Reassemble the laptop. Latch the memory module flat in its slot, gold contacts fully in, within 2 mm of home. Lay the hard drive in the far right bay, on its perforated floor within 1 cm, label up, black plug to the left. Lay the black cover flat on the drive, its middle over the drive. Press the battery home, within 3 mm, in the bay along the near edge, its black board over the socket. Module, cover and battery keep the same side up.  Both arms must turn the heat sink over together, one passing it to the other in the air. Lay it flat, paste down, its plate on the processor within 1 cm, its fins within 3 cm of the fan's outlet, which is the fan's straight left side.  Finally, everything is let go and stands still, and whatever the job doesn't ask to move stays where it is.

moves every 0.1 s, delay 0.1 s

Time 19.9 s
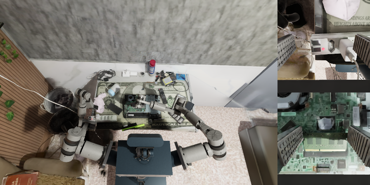C559 R499827412500589546600501498066e571757367 L397809388500600499600500501081e393788351

hold
R500500499e501493505
R500501497e502492505
hold
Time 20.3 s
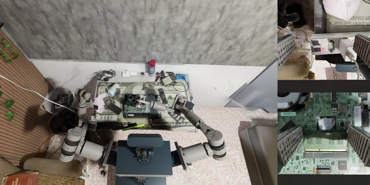C559 R498827412500589546600501498066e571756368 L397809388500600499600500501081e393788351

R500500498
hold
hold
hold
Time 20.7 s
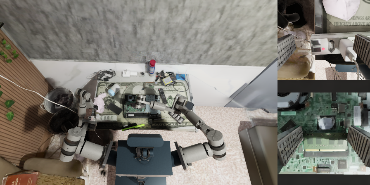C559 R498827412500589546600501498066e571756368 L397809388500600499600500501081e393788351

hold
hold
hold
hold
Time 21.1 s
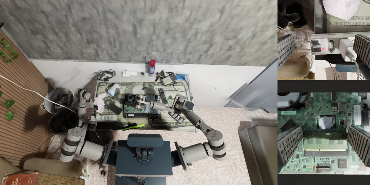C559 R498827411500589546600501498066e571756368 L397809388500600499600500501081e393788351

R500501500500499501500
hold
R501501500
R500501498
R500501498
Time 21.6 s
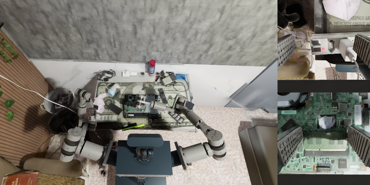C559 R498827411499589546600502499066e572756368 L397809388500600499600500501081e393788351

Re504495504
Re504495504
hold
hold
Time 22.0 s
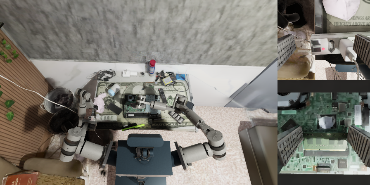C559 R498827411499588547600502499066e572755369 L397809388500600499600500501081e393788351

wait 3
R501501499500500502500
R501501499
hold
hold
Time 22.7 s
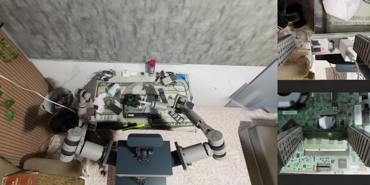C559 R498827411497588547600504499066e573755369 L397809388500600499600500501081e393788351

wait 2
R500501499499500499500
R499501499499501498500
hold
R500501498
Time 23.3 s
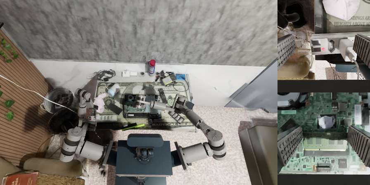C559 R498827411499589546600502498066e572754369 L397809388500600499600500501081e393788351

R500502497
R500502498e501494504
R500502498e501494504
hold
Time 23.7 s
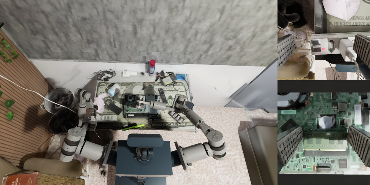C559 R498827411500588547600501498066e571753369 L397809388500600499600500501081e393788351

hold
hold
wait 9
R500501499500500500514
R500501499500500500514
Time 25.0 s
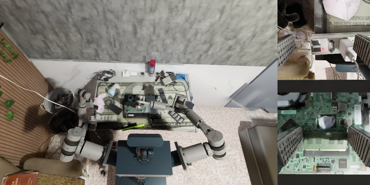C559 R498828411500589547600501498068e571753370 L397809388500600499600500501081e393788351

R501501499500500500511
R501500500
hold
hold
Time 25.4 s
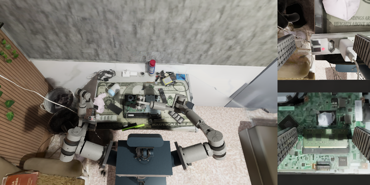C559 R498828410500589546600501498078e571753370 L397809388500600499600500501081e393788351

hold
R500495502
R500490505
R501489505
R501489504
R500494503500500500460
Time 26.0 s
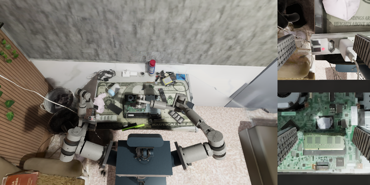C559 R499825411500589546600501498078e572752370 L397809388500600499600500501081e393788351

R500498501500500500460
R500500500500500500460
R500500500500500500470
R500500500500500500489
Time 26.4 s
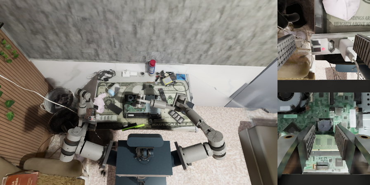C559 R499824412500589546600501498025e572751371 L397809388500600499600500501081e393788351

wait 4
R500504499
R500508498
R500507498e501497502
R500504499e501495503
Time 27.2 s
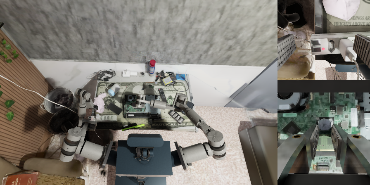C559 R499826411500589546600501498020e572751371 L397809388500600499600500501081e393788351

R501503500
R500504498
R500505498
R501504499
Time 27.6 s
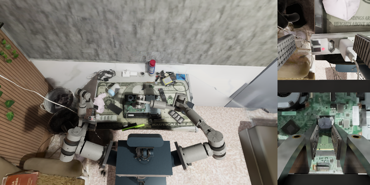C559 R499826411500589546600501498020e572750371 L397809388500600499600500501081e393788351

R500503499
R500497501
R501491503
R501489504500500500540
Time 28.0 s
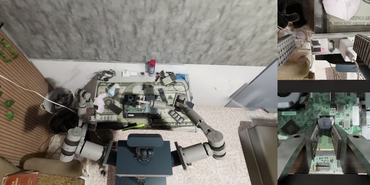C559 R499826411500589546600501498020e572750371 L397809388500600499600500501081e393788351

R500488505500500500540
R500492503500500500540e500488505
R500497501500500500531e501492504
R500498502500500500519
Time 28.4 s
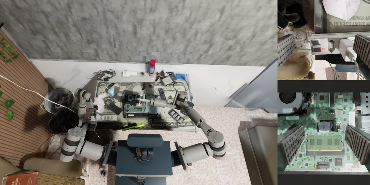C559 R499822412500589546600501498070e572747373 L397809388500600499600500501081e393788351

R500500501500500500510
hold
hold
hold
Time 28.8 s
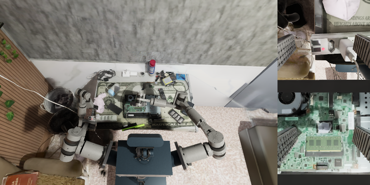C559 R499823412500589546600501498078e573746373 L397809388500600499600500501081e393788351

R502500501e502500501
R508502503499498499500e507500503
R516504506497496497500e513500505
R524505509495495495500e518500507
R531505511494494495500e523500508
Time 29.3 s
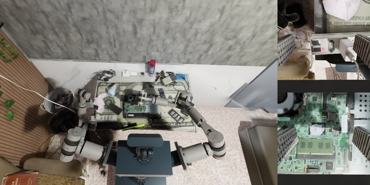C559 R504824414501590543600498503078e576746375 L397809388500600499600500501081e393788351

R536506513494492495500e529499509
R541506514493491494500e532498509
R545504513492490494500e535497509
R547502513492489496500e539497508
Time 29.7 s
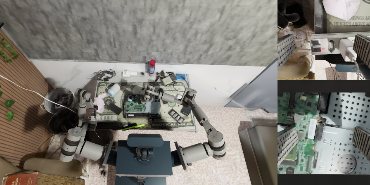C559 R520826418504594533598490518078e589745378 L397809388500600499600500501081e393788351

R549501513492489497500e542496506
R550499511492488497500e541494505
R549497510493488498500e540493503
R547495510493488499500e540492501
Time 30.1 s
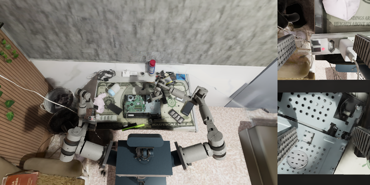C559 R541826422503598521592489538078e606743380 L397809388500600499600500501081e393788351

R545493508494488499500e538492499
R542492507496489500500e536491498
R539491506496489501500e534491497
R535491504497490501500e530492496
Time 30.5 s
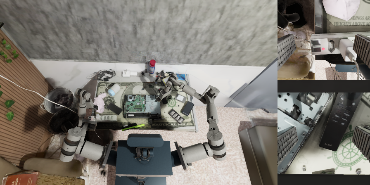C559 R559823424500599512582493556078e622740379 L397809388500600499600500501081e393788351

R529492503498492501500e525492496
R523493502498493501500e519493497
R516494502499495500500e513495497
R510497501e507497499
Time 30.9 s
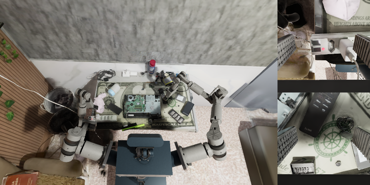C559 R571819426497600509574496567078e632737377 L397809388500600499600500501081e393788351

R503499501e503499499
hold
hold
hold
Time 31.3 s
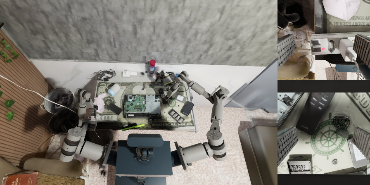C559 R571819426497600509574496567078e634736377 L397809388500600499600500501081e393788351

hold
R503501500499498501500e503500499
R512505502499495501500e510501496
R523510505499493501500e517502493
R532513507499491502500e523502490
R539514509499489503500e527501488
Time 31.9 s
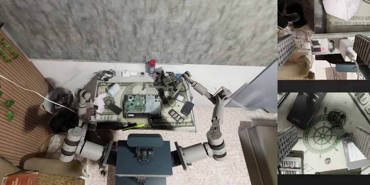C559 R578822427494600507567499574078e639737375 L397809388500600499600500501081e393788351

R544513509500489502500e528500486
R544512508501490502500e527500486
R540510507502491502500e523499487
R533507506502493501500e518499490
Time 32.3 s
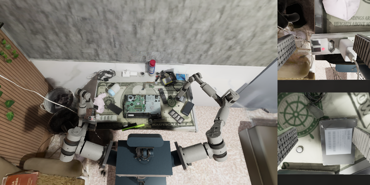C559 R597827430489599506551500586078e650737369 L397809388500600499600500501081e393788351

R520504503501496500500e509499494
R508502501e503499498
hold
hold
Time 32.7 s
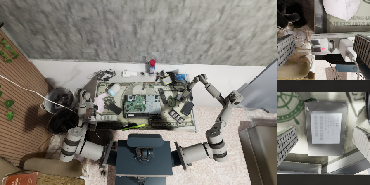C559 R602828431488599507548499588078e654736366 L397809388500600499600500501081e393788351

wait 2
R500501500
R501503500
R501504500
R501503500
R501503500
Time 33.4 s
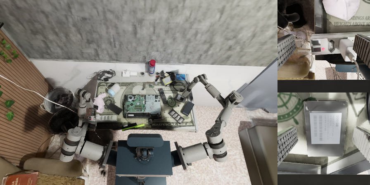C559 R603829431488599507548499588078e654737366 L397809388500600499600500501081e393788351

R501503500
R501503499
hold
R500501500
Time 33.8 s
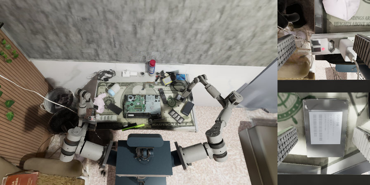C559 R603830431488599507548500588078e654737366 L397809388500600499600500501081e393788351

R500502501
R501503500
R501503500
R501503500
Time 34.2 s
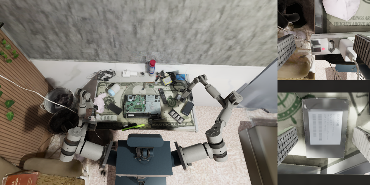C559 R603831431488599507548499588078e654738366 L397809388500600499600500501081e393788351

R500502500
R500502500
R500503500
hold
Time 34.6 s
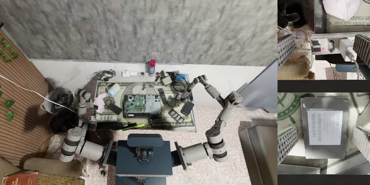C559 R603832431488599507548499588078e653738366 L397809388500600499600500501081e393788351

hold
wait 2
R500504500
R500508500
R500507500
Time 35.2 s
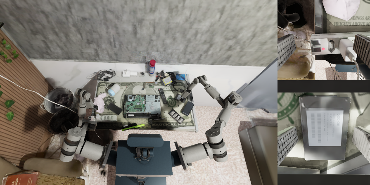C559 R603833431488599507548499588078e653739366 L397809388500600499600500501081e393788351

R500505500
R499503500500500500494
R499501500500500500494
R500500500500500500494
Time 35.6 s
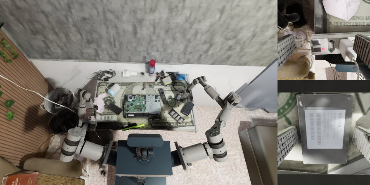C559 R603835431488599507548499588076e653740366 L397809388500600499600500501081e393788351

R500500500500500500488
R500500500500500500488
R500500500500500500488
R500500500500500500494
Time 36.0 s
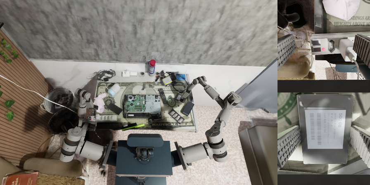C559 R603835431488599507548499588070e653740366 L397809388500600499600500501081e393788351

R500500500500500500494
R500494500500500500494
R500488500500500500504
R500489501
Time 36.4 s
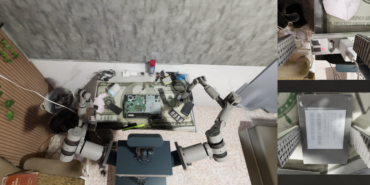C559 R604834431489599507548499588069e653739366 L397809388500600499600500501081e393788351

R500488501
R500486501
R500491502
R499492501
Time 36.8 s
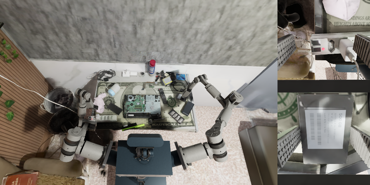C559 R604829431489599507548499588069e654737366 L397809388500600499600500501081e393788351

R500488500
R500491500
R500491501
R500487500
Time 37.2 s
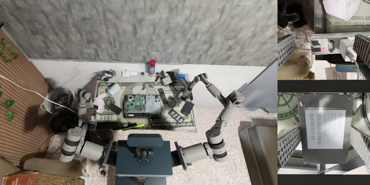C559 R604826431489599507548499588069e654735366 L397809388500600499600500501081e393788351

R500491501
R500497501
hold
hold
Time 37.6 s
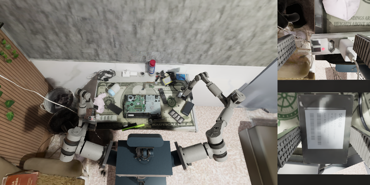C559 R603823431489599507548499588069e654734367 L397809388500600499600500501081e393788351

hold
R492501502500499500500e493502504
R470504508500495501500e478507512
R442505512500491503500e457512521
R418505512500487503500e439513526
R402503507500483502500e423510526
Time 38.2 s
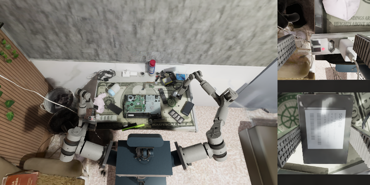C559 R587825435486599506539500592069e641736373 L397809388500600499600500501081e393788351

R394500498500482501500e415505521
R397497489500482499500e415500514
R410496483500482498500e422495506
R431495482500485499500e440494501
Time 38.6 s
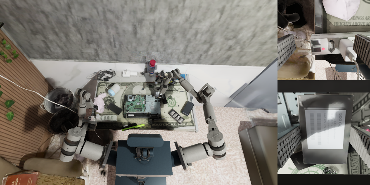C559 R544824435485599502513500599069e609738381 L397809388500600499600500501081e393788351

R458496487500491499500e465496499
R484499494e487498499
R497500499
hold
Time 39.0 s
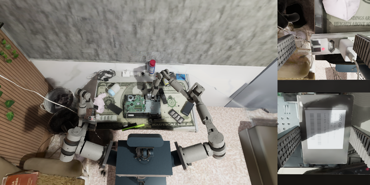C559 R529824431486599500502500600069e594737382 L397809388500600499600500501081e393788351

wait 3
R499501499
R499503499
R500503500
R499503500
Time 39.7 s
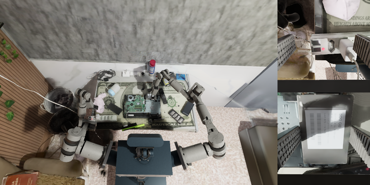C559 R529824431486599500502500600069e594737382 L397809388500600499600500501081e393788351

R499503500
R500503499
R500502500
hold
